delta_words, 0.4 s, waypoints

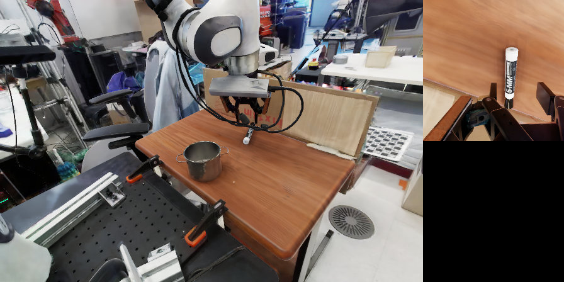R 79 301 578, 7 98 20, -94 0 35, 52. Camera 377, -6 54 84, 99 10 0

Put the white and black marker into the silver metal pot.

R right 1 down 58 away 3 tipaway 0 close 1
